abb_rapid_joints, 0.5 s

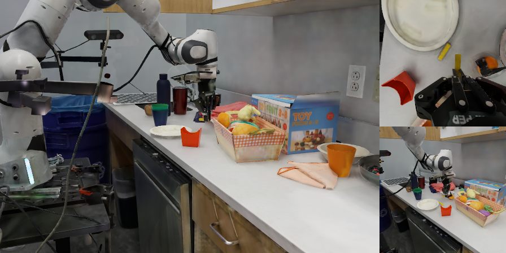R joints 11 31 1 -98 0 132 78, 666 151 79, 3 3 -100, 91 40 4, 9. Camera 90 -1118 372, 36 91 -23, 93 -37 0
MoveAbsJ [11.2,31.3,1.4,-98.1,-0.4,132.1,78.5], vmax, fine, tool0;
g_MoveTo 8.7;

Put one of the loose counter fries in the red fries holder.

MoveAbsJ [12.5,12.2,-2.7,-123.7,-17.0,143.2,72.2], vmax, fine, tool0;
g_MoveTo 0.0;
